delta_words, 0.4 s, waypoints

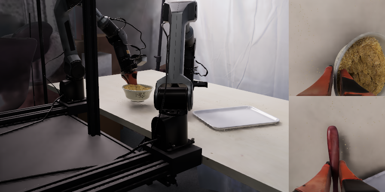R 159 345 1217, 0 100 -1, 98 0 -20, 11. L -43 312 1324, 31 90 -30, 32 -40 -86, 6. Camera 377, 0 26 97, 100 0 0

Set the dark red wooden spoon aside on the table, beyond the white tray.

R right 2 up 9 away 1 tipaway 1 close 11 L right 4 up 10 away 1 tipnear 1 tipright 1 close 6
